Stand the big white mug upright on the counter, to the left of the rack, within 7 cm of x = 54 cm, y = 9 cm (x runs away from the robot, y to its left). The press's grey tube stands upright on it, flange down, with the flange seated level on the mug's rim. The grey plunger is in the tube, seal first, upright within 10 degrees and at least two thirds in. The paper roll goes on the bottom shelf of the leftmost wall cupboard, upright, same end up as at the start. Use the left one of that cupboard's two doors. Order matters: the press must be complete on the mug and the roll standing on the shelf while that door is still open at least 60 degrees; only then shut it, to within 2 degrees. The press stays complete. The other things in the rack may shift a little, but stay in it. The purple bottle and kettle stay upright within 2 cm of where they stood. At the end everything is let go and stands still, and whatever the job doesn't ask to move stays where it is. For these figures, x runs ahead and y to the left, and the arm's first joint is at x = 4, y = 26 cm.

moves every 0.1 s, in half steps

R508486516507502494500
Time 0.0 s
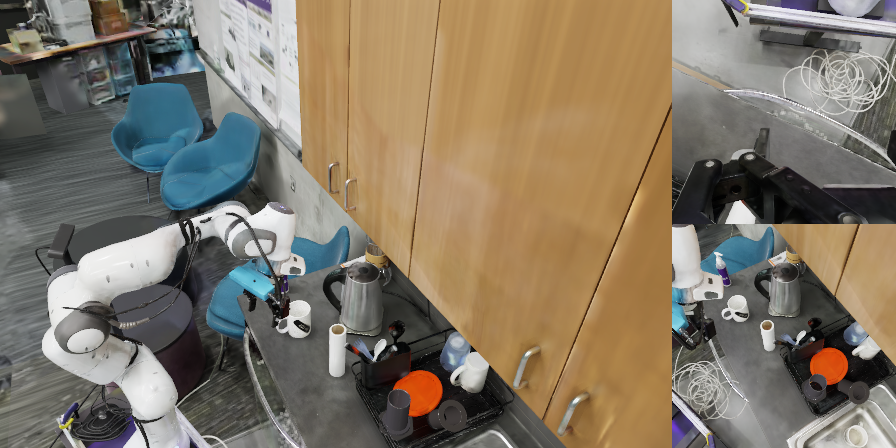C535 R446751492480596481423496564088e357689445

R515472533511502487500
R529448563523506476500
R536428586531508467500
R539410604537510459500
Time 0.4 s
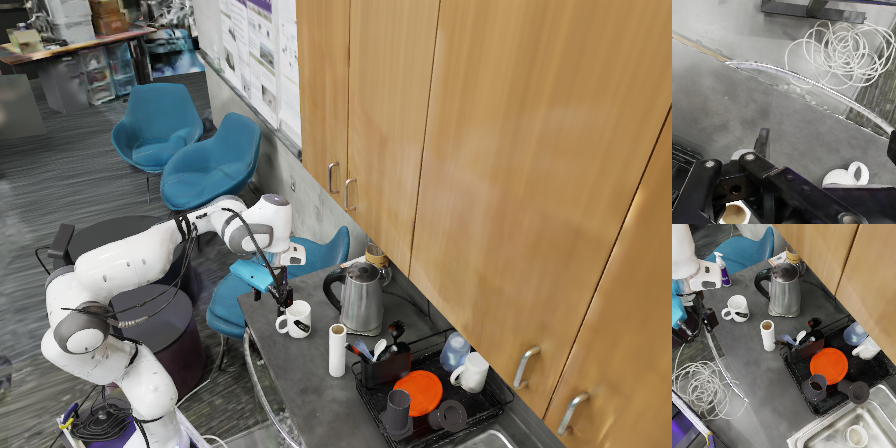C535 R451745500490599491423498564088e356689445

R540402609540512457500
R541398611542512454488
R541398611542512456488
R543400613542512456486
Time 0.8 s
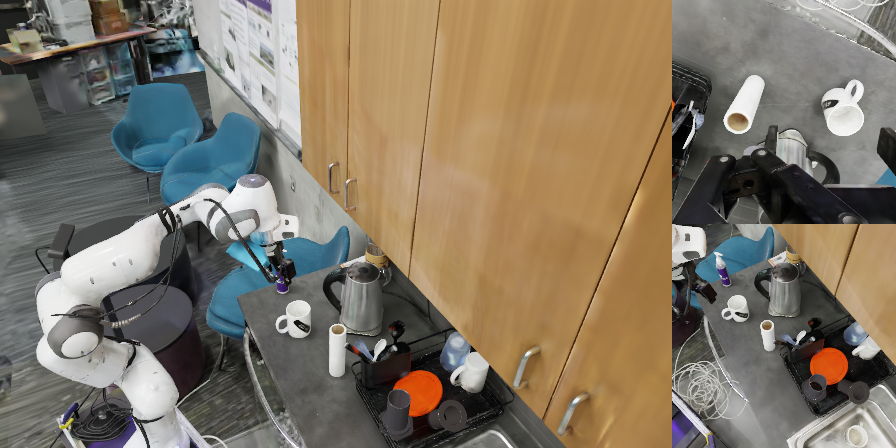C535 R458731517513598511427502568076e353690443

R543400613542512456500
R543402613543512458493
R543402611543512458500
R541404611543512458493
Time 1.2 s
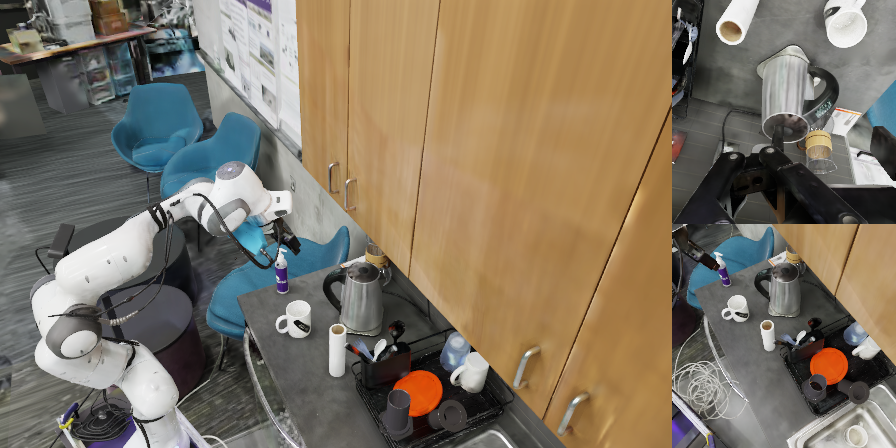C535 R465717532534590528430504572068e351691442

R540406609543512458500
R540410609543512458494
R544412606541512459500
R549416601539512459494
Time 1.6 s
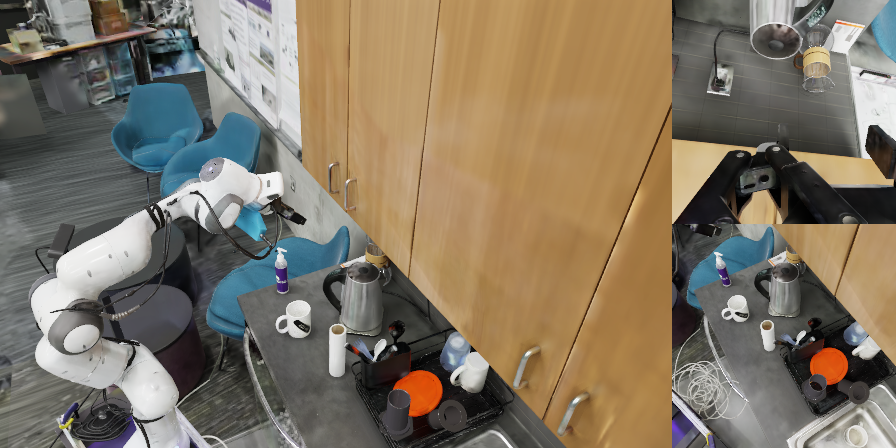C535 R471700551556569546435502576062e351690444

R552420596535512460500
R548432581530510465495
R542444568526510471500
R531464540516508481500
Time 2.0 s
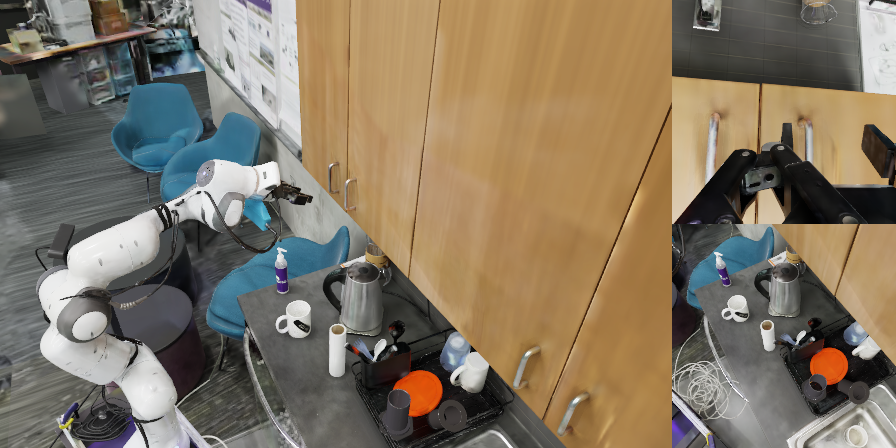C535 R477691564568551553438500578057e353689450

R521478519508506490500
R514486507505504495500
R511486501503504495500
R511488501
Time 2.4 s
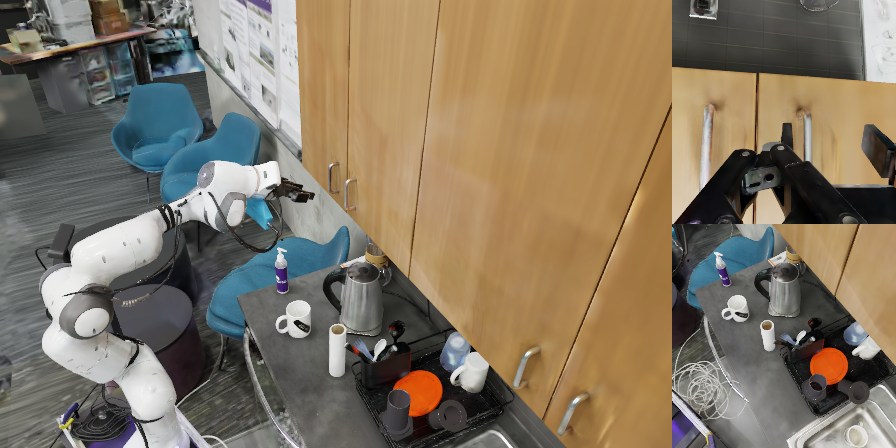C535 R478690565569548554439500579057e353689451

R508490500
R509492502
R507496502
R505498503
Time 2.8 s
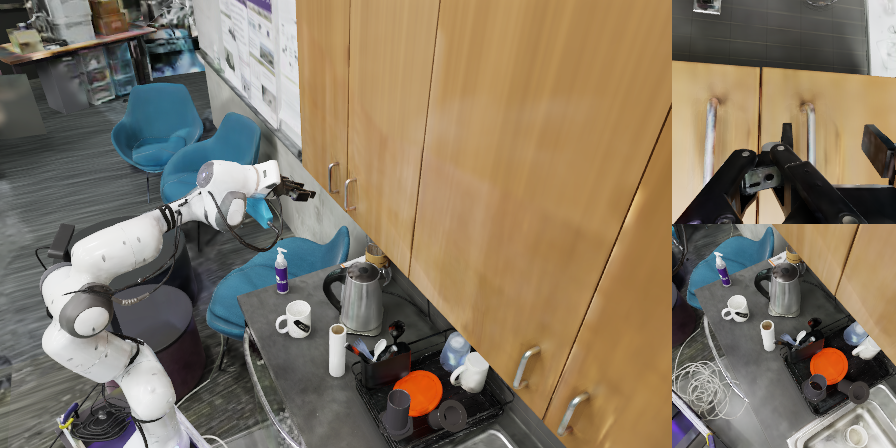C535 R479688565571547553440500580057e353689452

hold
hold
hold
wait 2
R515498511500500500494
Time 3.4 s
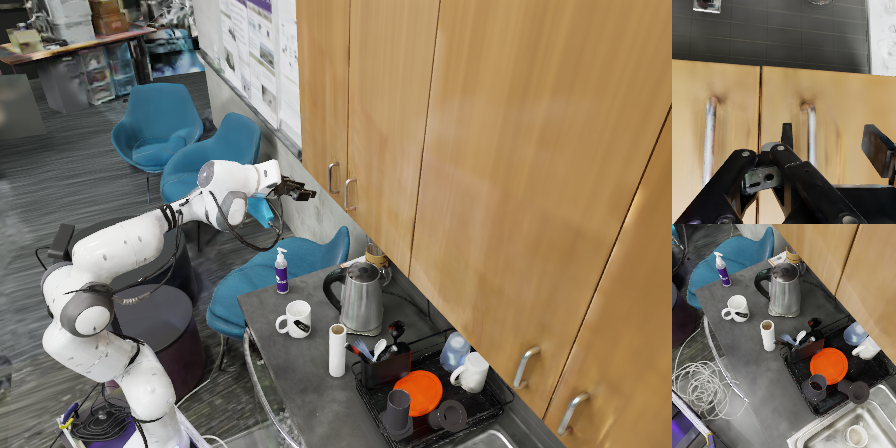C535 R479688565571547553440500580057e353688452

R533494525500500500494
R556490541500500500485
R576488555500500500490
R578488556500498500486
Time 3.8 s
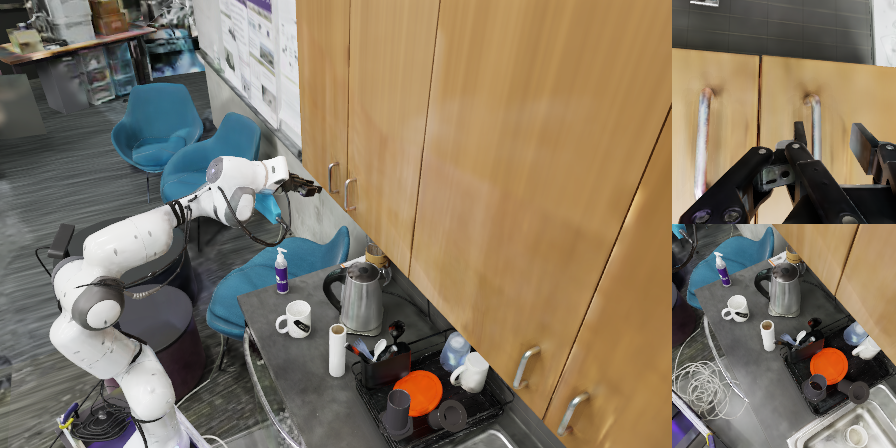C535 R484687569571547553440500580040e358687456

R577488557500498500494
R562490548500498500491
R552490540498498500495
R532492527
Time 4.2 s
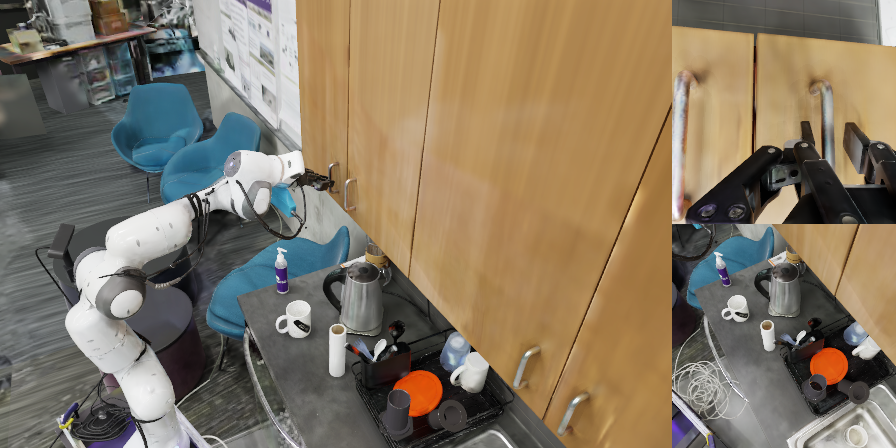C535 R495687576570547553440499580031e368687464

R516494514
R506496507498498499469
R500498500498498499470
R498498499496498499472
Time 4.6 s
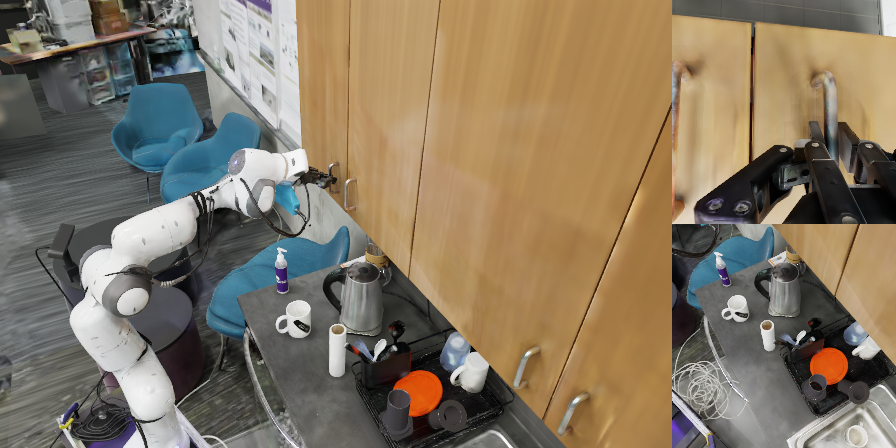C535 R496686578570546554440499580015e370687465

R498500499496498499482
R499500496496500499488
R499500496496500499488
R499500496496500499488
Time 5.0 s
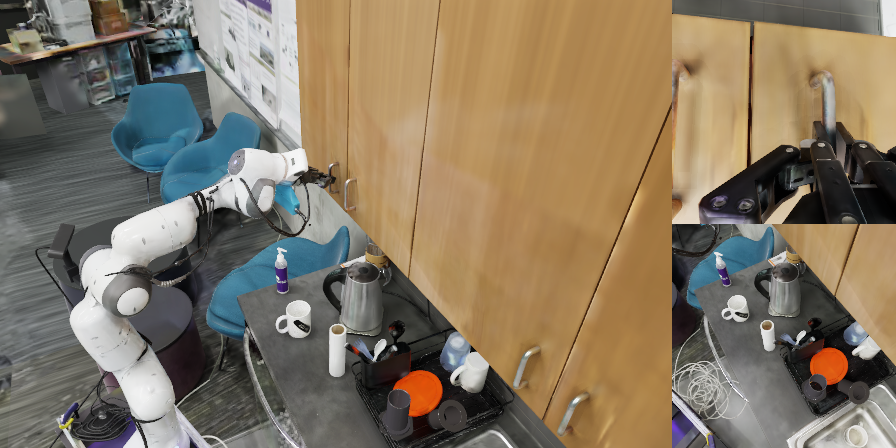C535 R496686578571546553440499580011e370687465

hold
hold
hold
hold
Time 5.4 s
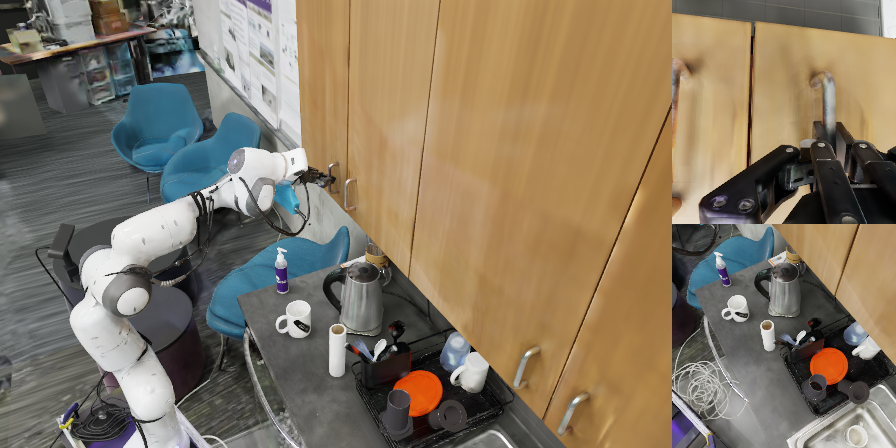C535 R496686578571547553440500580011e370687465

R483500492500502500490
R467500486500506500490
R437500479500510500490
R408500472502516501490
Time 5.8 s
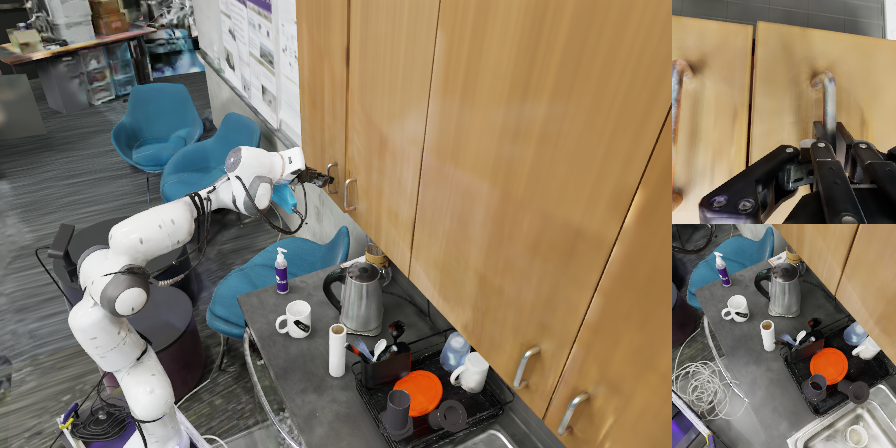C535 R495686577572548551441502581011e369687465

R377500470504520501490
R352500470504522501490
R335500478506524500490
R329500486506524500490
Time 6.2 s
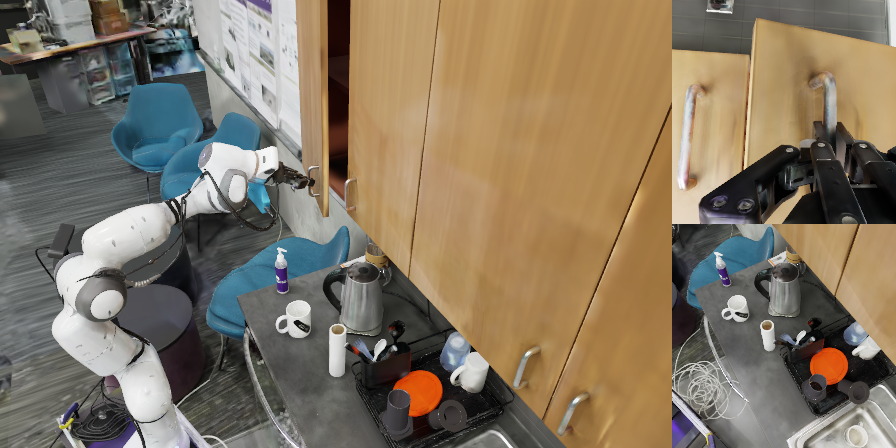C535 R481686574576549542450503587011e358687461

R328500499508522498490
R333500510508522498490
R343500524509522496490
R351500532507522496490
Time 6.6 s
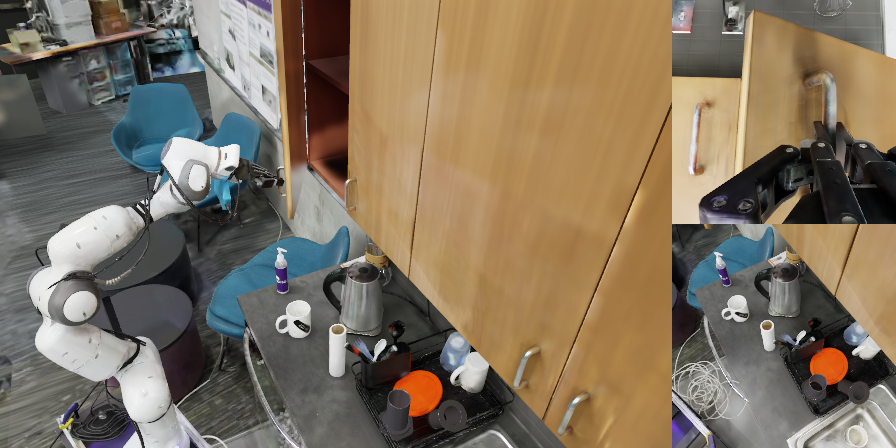C535 R455686575581549531463503593011e342691459

R360500542508522498490
R368500548508522498490
R377500559508524500490
R384500563506524500490
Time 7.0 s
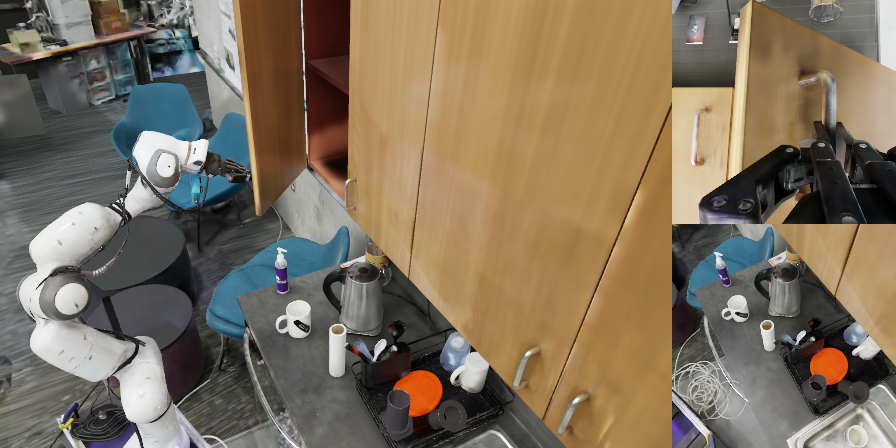C535 R438686581585547524471503596011e335694462

R399500563506522500490
R411500562505520503490
R428500556505518503490
R438500549505514505490
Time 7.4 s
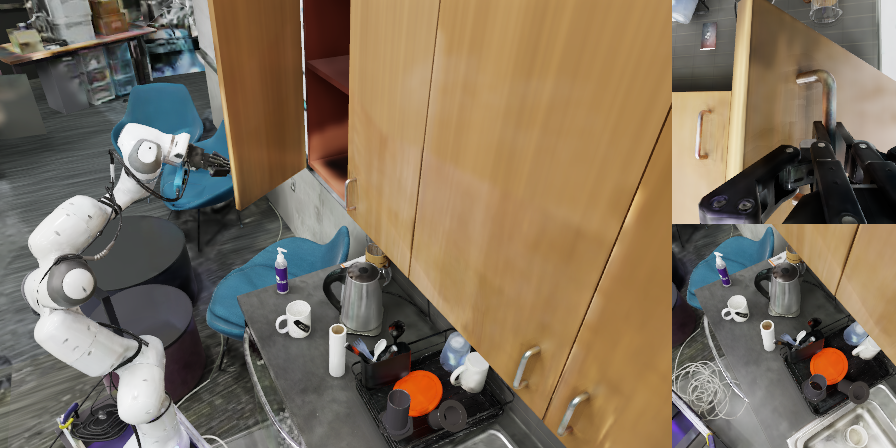C535 R424686589588545515482503598011e333695470

R458500536505508505490
R471500524505504505490
R479500516505500505517
R485500512505500505517
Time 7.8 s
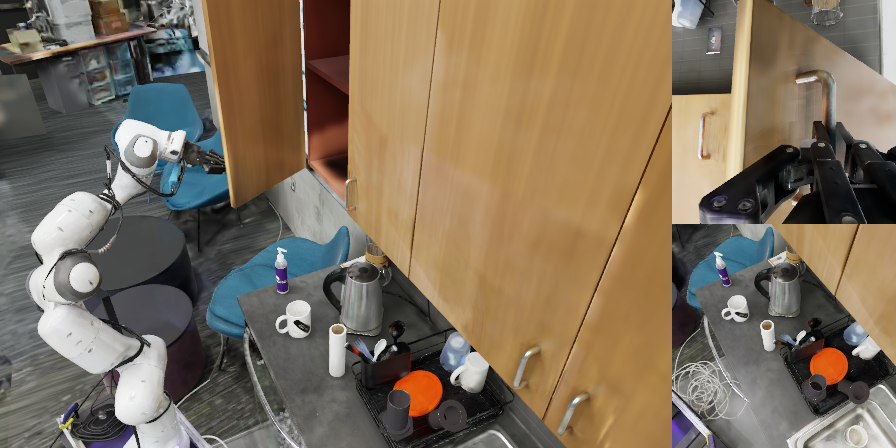C535 R421686592588546511486503599015e334696475

R484500510505500503517
R486502512505500503509
R492506510
R500506506
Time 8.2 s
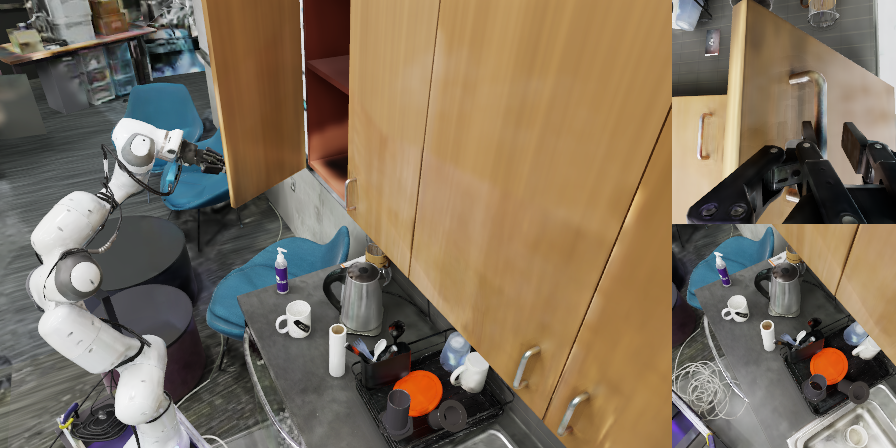C535 R418685593588546512486502599028e334695475

R503506503
R502502501
R500502502
hold
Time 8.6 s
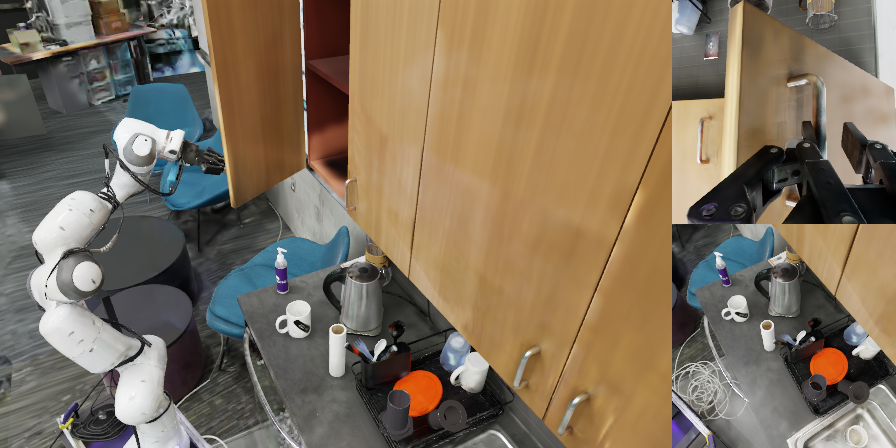C535 R419686594587547512486500599028e335695475

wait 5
R478498495
R455498493
R419512484
R390528473500504500500
R393574459500510500508
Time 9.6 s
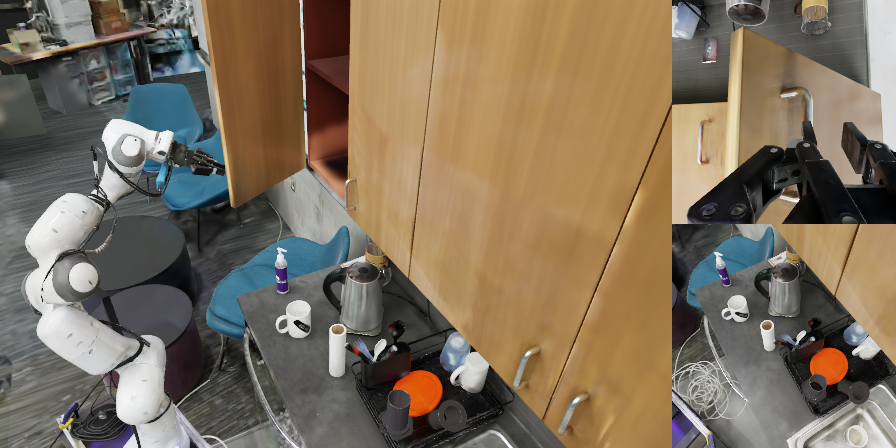C535 R408688594587548513485500599029e332696473

R409618451500516498508
R439652439499520496514
R462668431499524496507
R493664415501524496513
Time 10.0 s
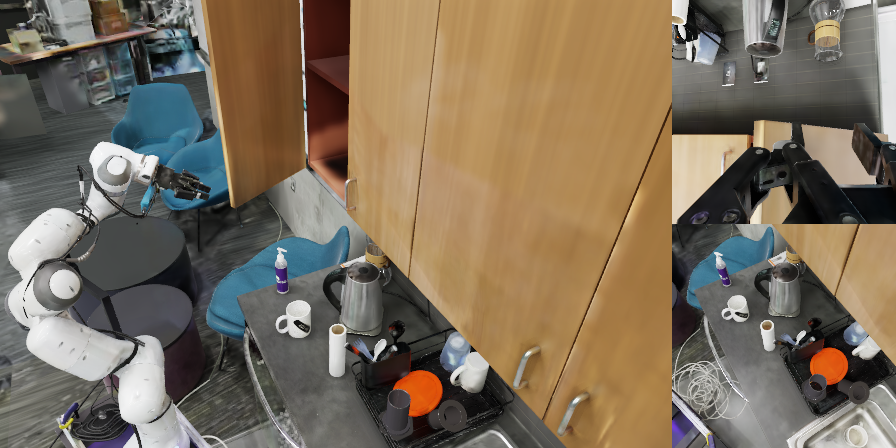C535 R397709588588548505493501600044e323701467

R512658404501524496507
R544640392503520495512
R568624386505516495506
R591608380505514497510
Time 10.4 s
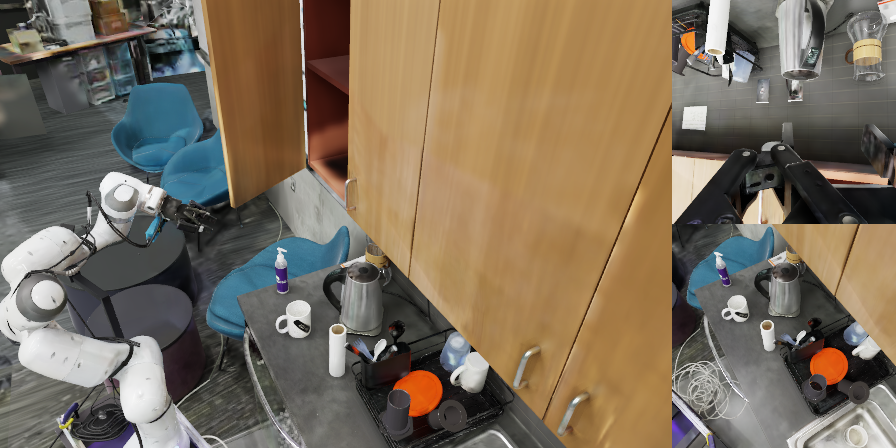C535 R402730574588547494505503600057e316706461

R602598375506512499505
R609590379506510499509
R610586383506508499505
R614580390505506497509
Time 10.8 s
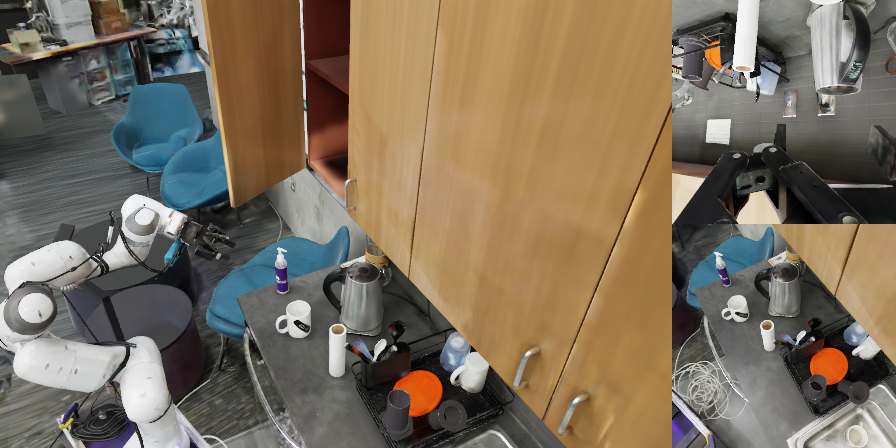C535 R418744558587548487513502599066e314708456

R619576393505506495500
R624570402505506495507
R629566407503506495500
R635560414503504495507
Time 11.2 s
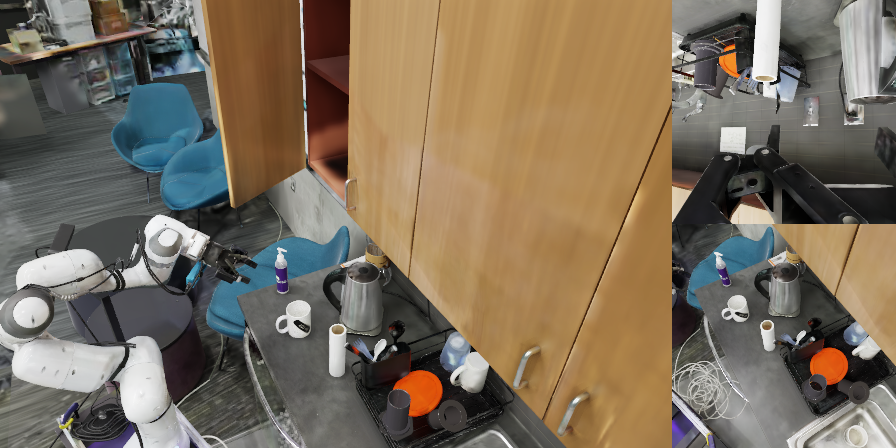C535 R434754546587547484517502598074e313709457

R638556419503504495500
R639556423503504497514
R636558428504504499510
R635562432502504501509
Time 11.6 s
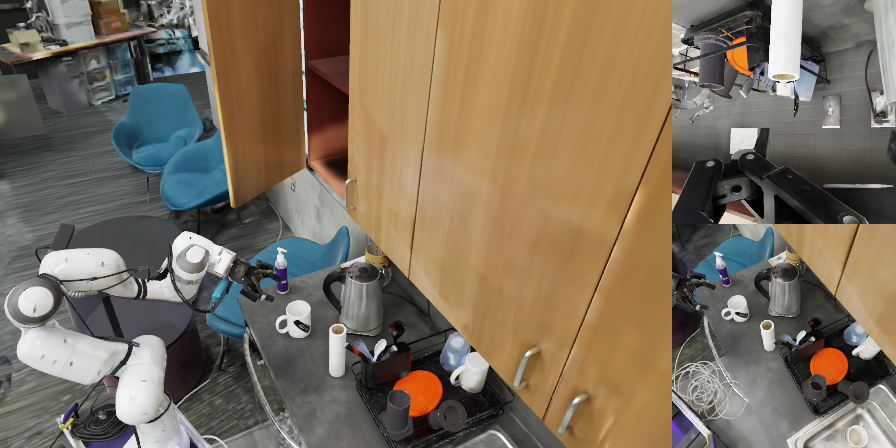C535 R458762533587545480522501598088e315708471

R636566434502504501500
R629568440
R622566444502504501500
R600556456
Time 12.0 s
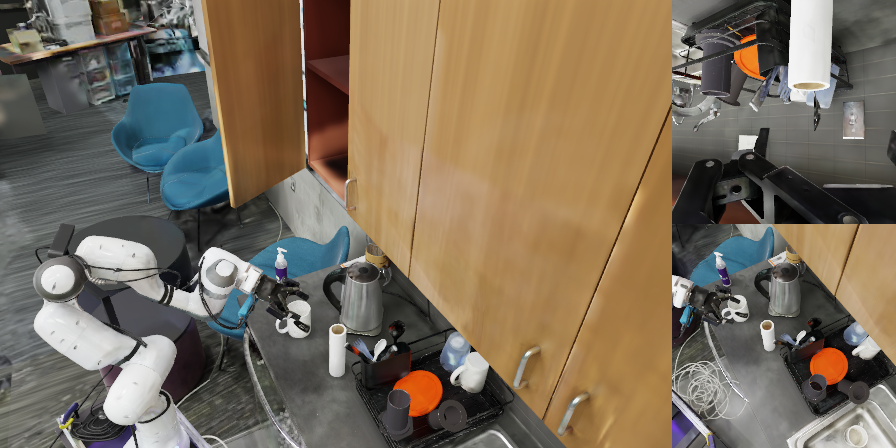C535 R478772522586545476526502597088e325705488

R583542470
R551524489
R525512502e527498524
R507504511e512496505
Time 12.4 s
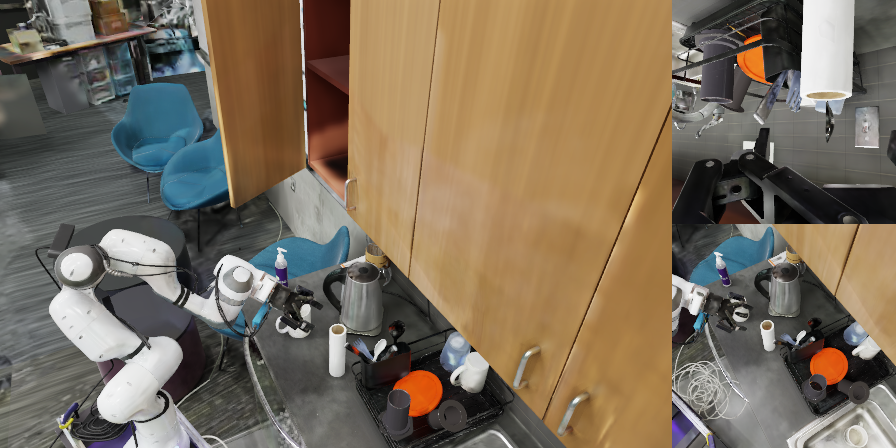C535 R487775518586545475527502596088e333705498

R499502513
R497502511
R496504507
R498504507
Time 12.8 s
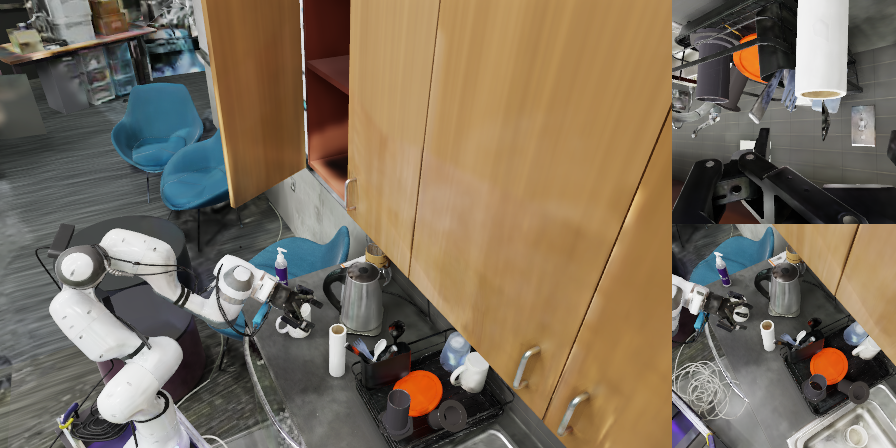C535 R487775519586545477526501597088e333705498

R497504505
hold
hold
hold
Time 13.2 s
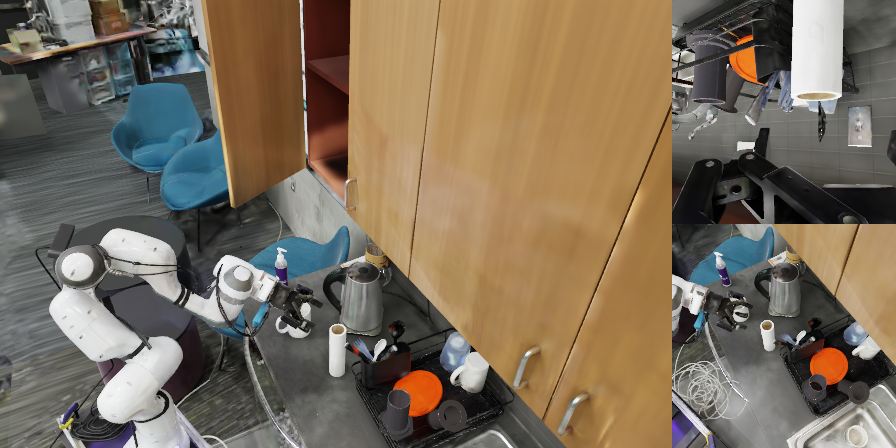C535 R487776519586545478525500597088e333705498

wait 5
R507518496
R517536494
R530562490
R544580487500504500500
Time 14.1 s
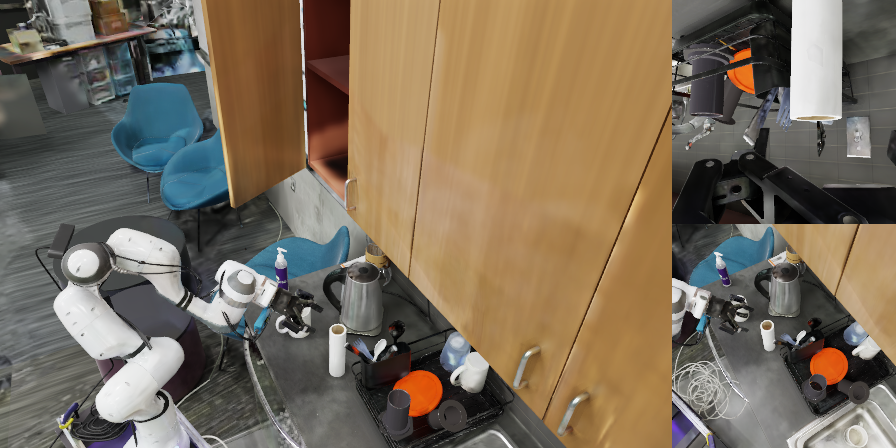C535 R487781519586547479524500597088e335706501

R556582484
R562578486497504495500
R565562487494502491500
R567548487493500489500
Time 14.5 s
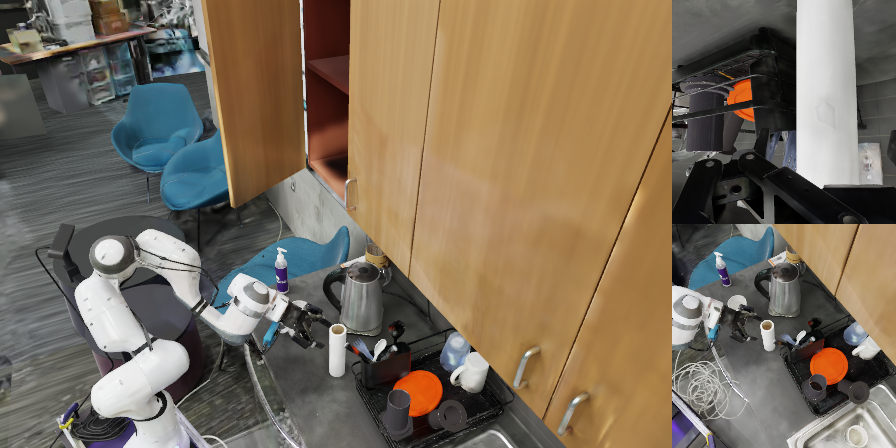C535 R494797517584550478526498597088e345715518

R563528488493500489500
R560516491491500490500
R545504497493500489500
R532496504496498491500
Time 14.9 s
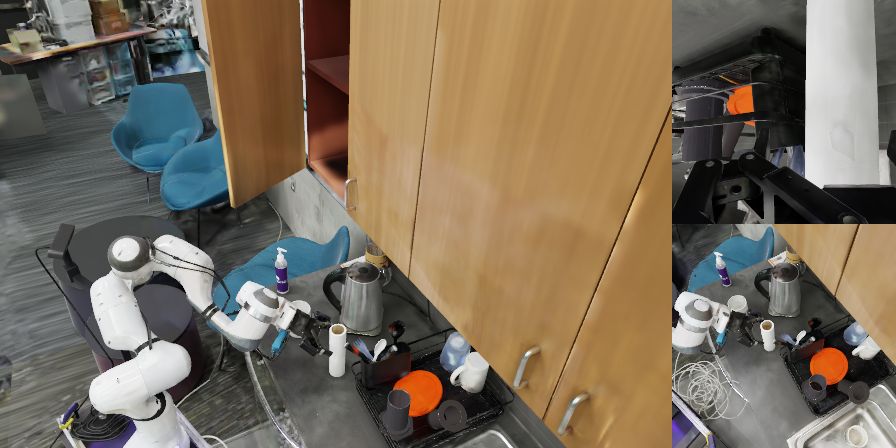C535 R500801514584549477527500596088e350725528

R523492509496498493500
R517492510496498493500
R517492510497500495500
R515492509
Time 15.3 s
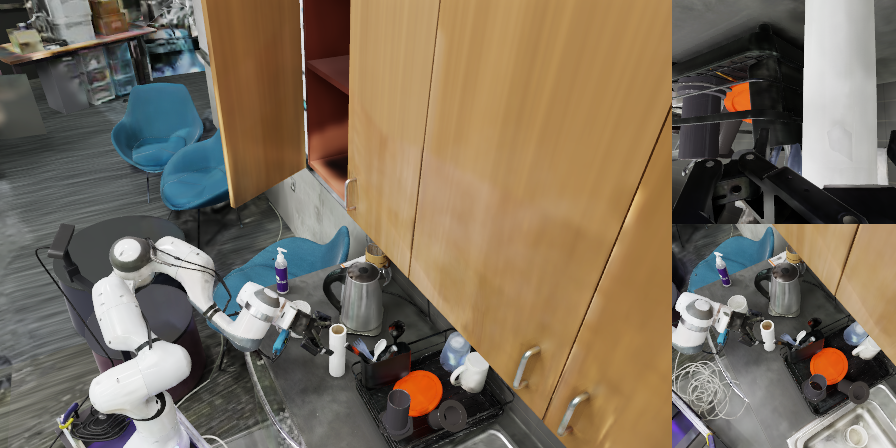C535 R500801515585547477526500597088e350728529

R514494507e503518512
R513496501e502516510
R508498498
R502498493
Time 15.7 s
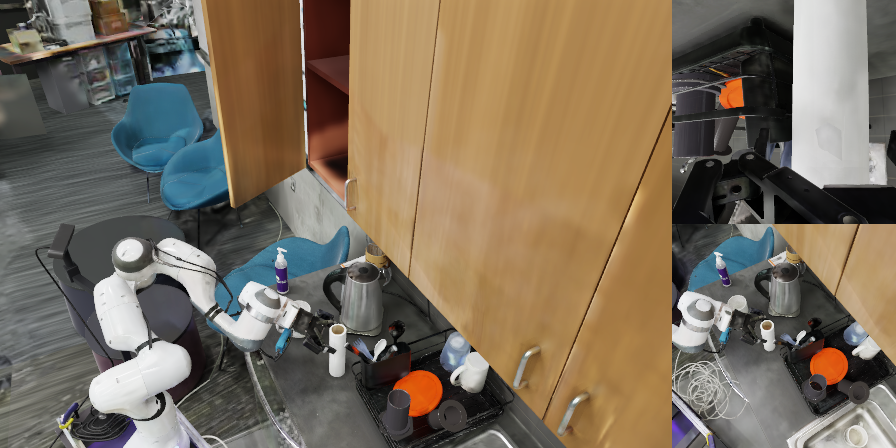C535 R502800516586546477526499596088e351730531

R499498494
R497498495
R495500495
R495500495
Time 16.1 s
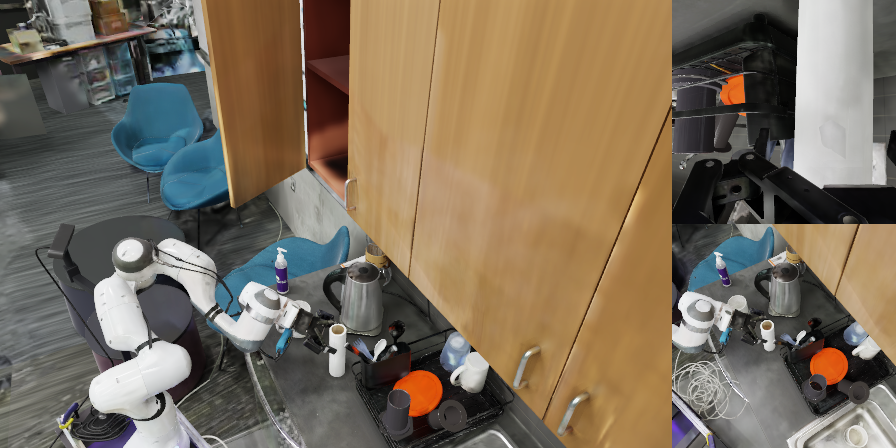C535 R503800515586545476526501597088e351731531

R495500497
R496500501
R496500501
R497500503
R497500503
R497500503
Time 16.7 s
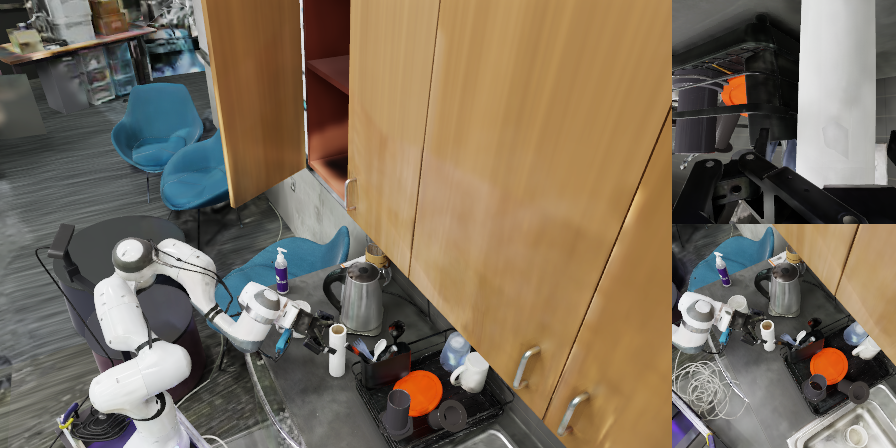C535 R503800515586545476526501597088e351731531

hold
hold
hold
hold
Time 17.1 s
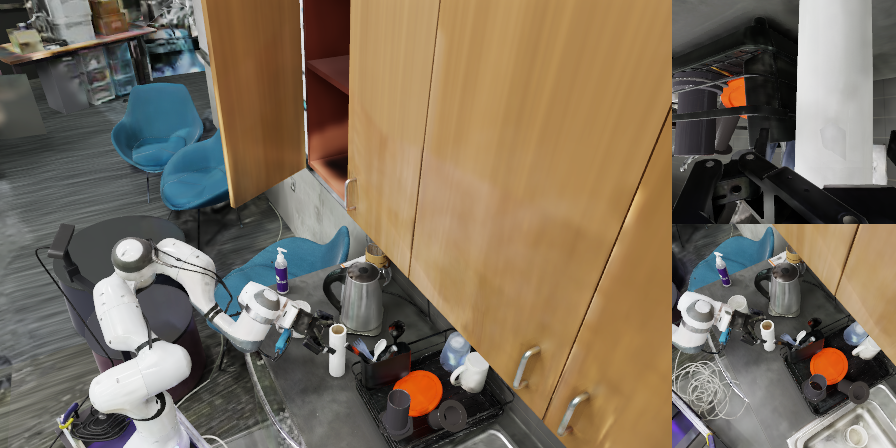C535 R502800515586546477526501597088e351730531

hold
hold
hold
hold
R500500500500500500460
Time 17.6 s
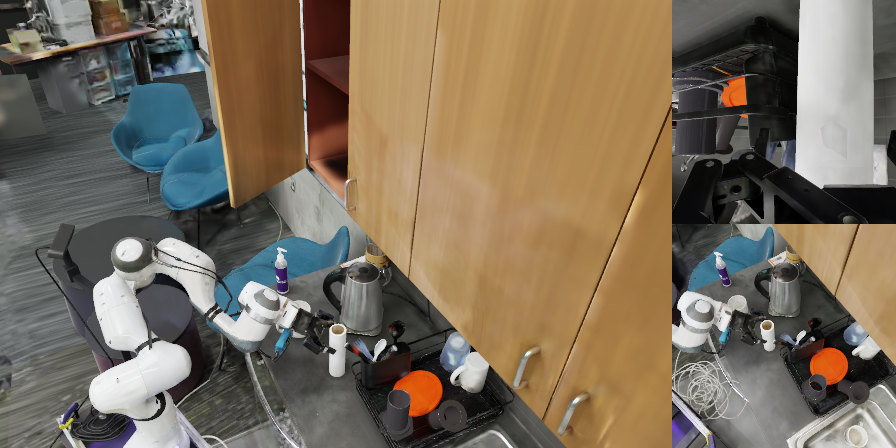C535 R502800515586546476526501597088e351730530

R500500500500500500460
R500500500500500500460
R500500500500500500460
R500500500500500500460
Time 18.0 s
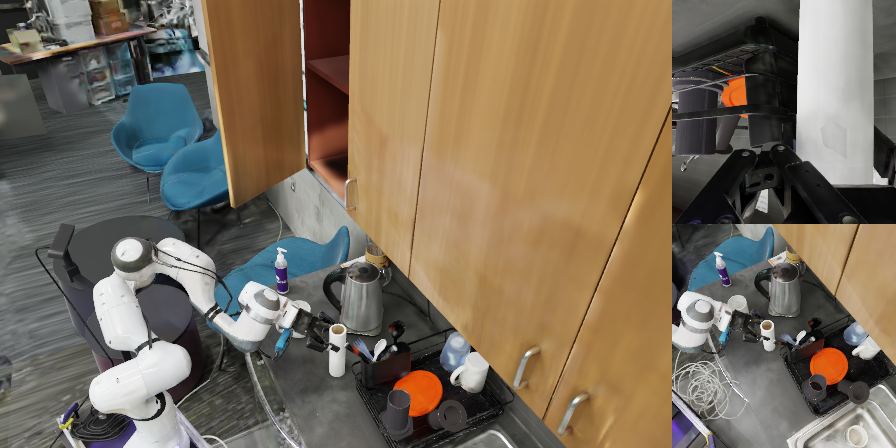C535 R502800515586546476526501597055e351730530

R500500500500500500460
R500500500500500500460
R500500500500500500460
R500500500500500500460
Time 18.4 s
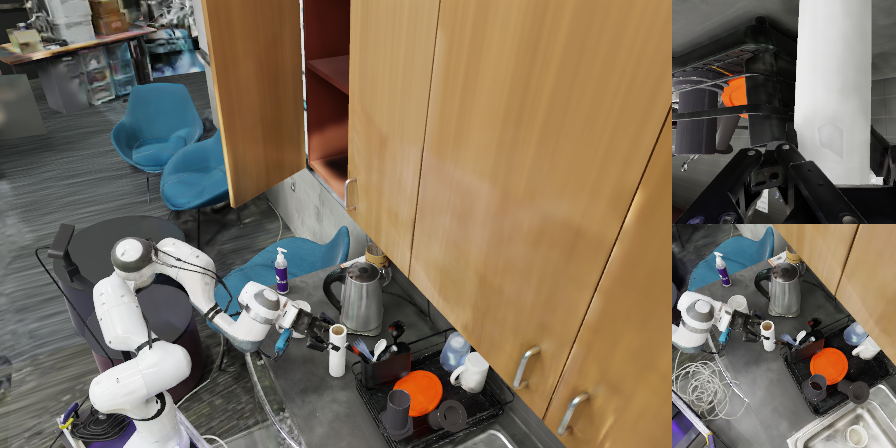C535 R502800515586546476526501596052e350729530

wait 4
R500476500
R500452500
R496418509500496500490
R492398518500492502490e480392414
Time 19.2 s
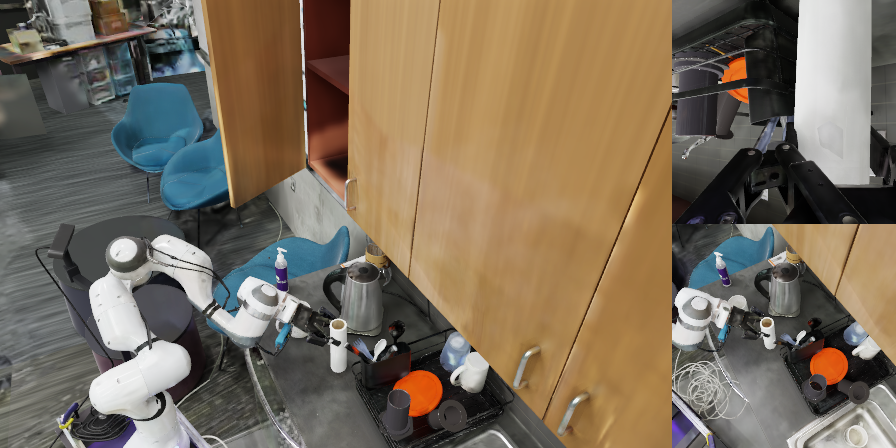C535 R503791516587543476526501597051e348724526

R484376541501484504490
R476364560502478508490
R472358575502474508490
R474356583502470510490e488378325
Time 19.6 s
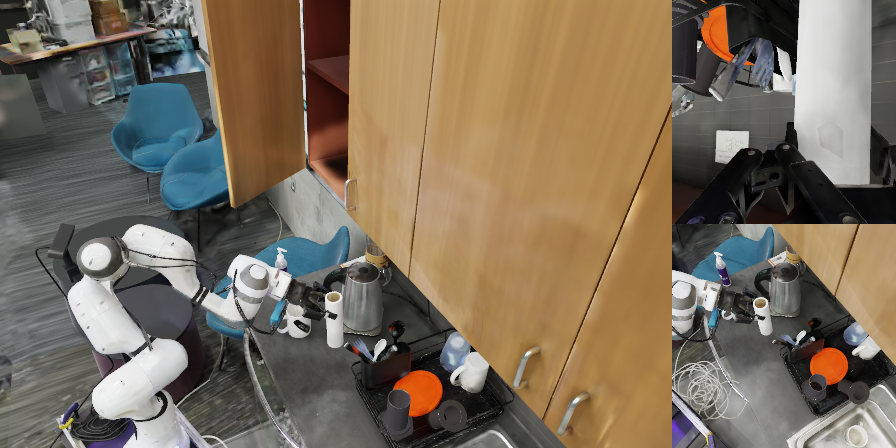C535 R499768523589542485516501599051e342708508

R477358588502468510490
R482352589502470508490
R482346591501470506490
R481340594501470504490
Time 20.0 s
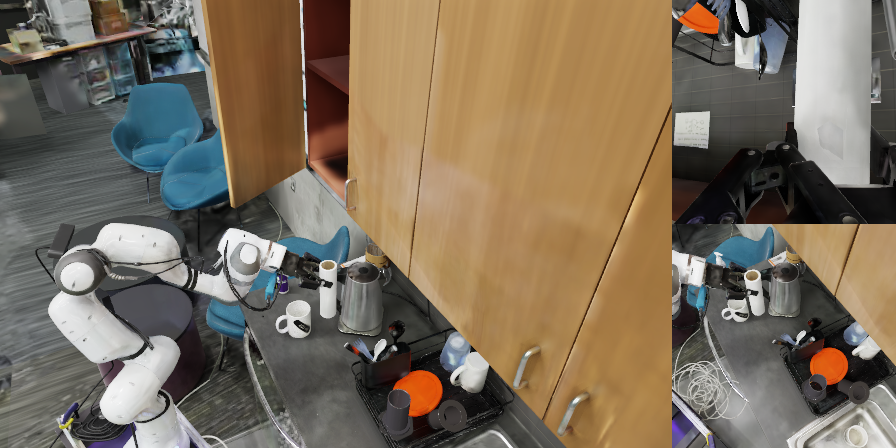C535 R495746535589545499501501600051e341696485

R481332596500470502490
R481326594500470500490
R481322594502470500490
R481318594501470498490
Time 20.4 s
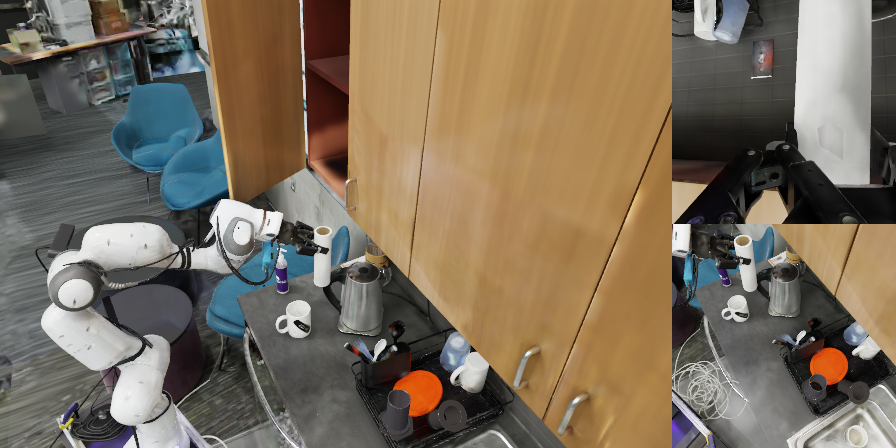C535 R491724548588546512486501599051e343691471

R480318592501470498490
R480316592501470498490
R480316590502470500490
R480314590504470499490
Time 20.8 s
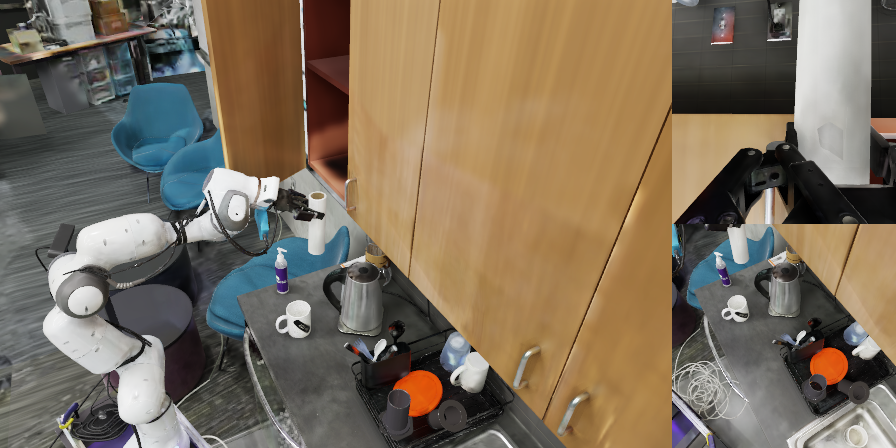C535 R488703559585547523474501596051e348689465

R482312589503472497490
R482312589503472497490
R484312589503472497490
R484312589504472499490
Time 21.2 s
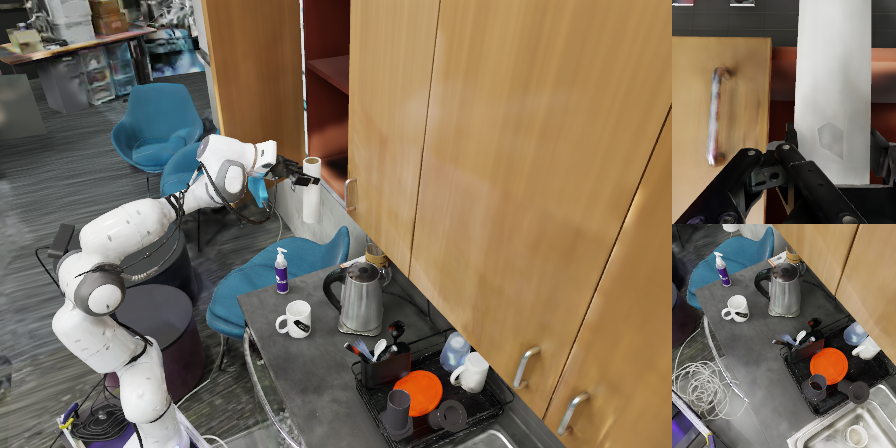C535 R483678572581547535459502591051e358688466

R507324591506474499490
R531338595506474499490
R569382594506480499490
R600420590508486498490
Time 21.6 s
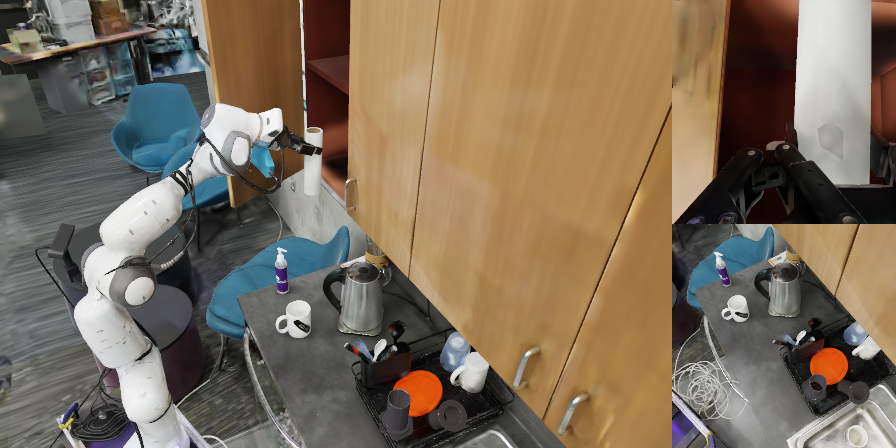C535 R487662584576548543450503586051e373688472

R615450578508492498490
R616466565507496496490
R598472553507498496490
R581470541509498496490
